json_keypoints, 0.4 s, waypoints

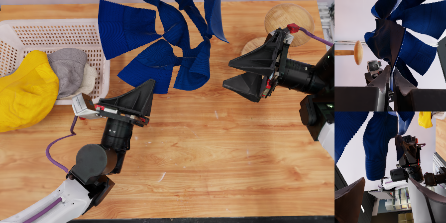R 379 -133 309, 33 94 -4, -20 3 -98, 65. L 370 39 276, 95 -28 17, -10 22 97, 4. Camera 149 1 823, 28 0 -96, -2 -100 0
{"right": {"points": [339.3, -245.9, 314.4, 388.1, -134.1, 351.0, 370.7, -131.7, 267.6]}, "left": {"points": [256.3, 72.4, 256.4, 368.5, 41.6, 287.9, 371.0, 36.2, 264.6]}}

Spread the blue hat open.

{"right": {"points": [338.9, -253.0, 301.1, 379.6, -143.2, 351.3, 371.3, -134.8, 266.4]}, "left": {"points": [257.4, 72.1, 255.8, 370.3, 40.9, 283.5, 372.2, 36.6, 264.1]}}
